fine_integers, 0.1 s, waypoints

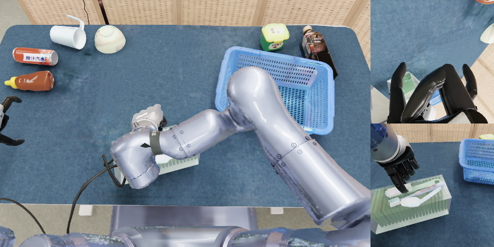R 304 82 105, -33 20 -92, 92 26 -28, 25, tips -28 98 110, -49 118 133, -46 76 90, -56 72 72, -63 75 50. L 348 435 158, 40 -53 -75, 89 5 45, 96, tips 30 74 132, 43 155 136, 39 78 82, 46 78 64, 56 80 46. Camera -2 -6 795, 47 -1 -88, -2 -100 0
30386,8228,10487,-17012,-21585,751,2509,-2850,9762,10987,-4933,11844,13348,-4574,7568,8969,-5605,7229,7215,-6335,7470,5043,34765,43502,15768,17803,16318,-863,9600,3041,7410,13188,4344,15538,13552,3857,7823,8245,4632,7829,6357,5636,8039,4631

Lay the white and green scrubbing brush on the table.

30371,8203,10987,-17085,-21530,675,1466,-2865,9747,11019,-4934,11845,13349,-4574,7568,8969,-5604,7229,7215,-6334,7470,5043,34765,43502,15769,17803,16318,-863,9600,3040,7410,13188,4344,15538,13552,3857,7823,8245,4631,7829,6357,5636,8039,4631
